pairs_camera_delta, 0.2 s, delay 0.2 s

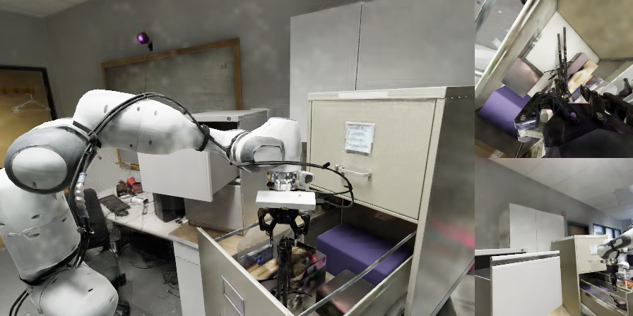R 129 239 674, 4 98 20, -97 -1 25, 62. Camera 768, -4 -97 -25

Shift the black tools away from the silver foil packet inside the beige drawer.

position x=-1 y=+48 z=+4 rotation rx=+10.4 ry=-0.3 rz=-2.4 grip=-1
